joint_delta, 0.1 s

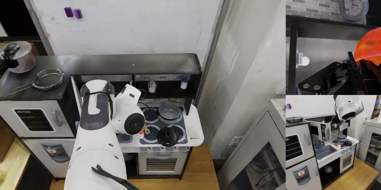R joints 13 14 -6 -106 95 170 -97, 771 52 292, 84 26 -48, -27 96 5, 10. Camera 148 -32 940, 68 -6 -73, -10 -100 -1

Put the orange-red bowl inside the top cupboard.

R493561502562547503448490
